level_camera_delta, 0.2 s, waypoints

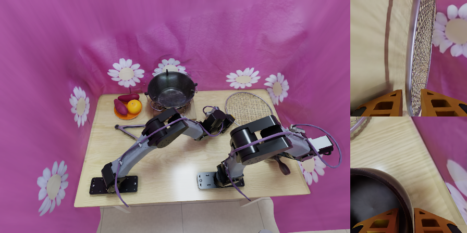R 504 769 334, 30 83 46, 91 -11 -39, 10. L 304 821 513, 79 36 49, 31 -93 19, 12. Camera 848, 1 84 55, 100 -1 0

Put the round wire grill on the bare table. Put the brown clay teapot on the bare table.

R501503500500499501513 L504489505495498507501
